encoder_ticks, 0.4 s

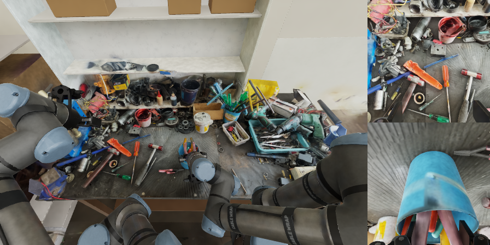R joints -20 -81 -146 -17 57 -128, 396 -40 140, 63 15 -76, -18 98 4, 57. L joints -43 -53 -111 -86 70 41, 370 370 421, 47 1 -88, 2 -100 0, 87. Camera -42 -29 923, 65 2 -76, 1 -100 -2
1817,1122,384,1852,2697,592,57,1553,1450,787,1072,2849,2520,87

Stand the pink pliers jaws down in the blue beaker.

1817,1122,384,1853,2697,592,72,1553,1450,787,1072,2849,2520,88
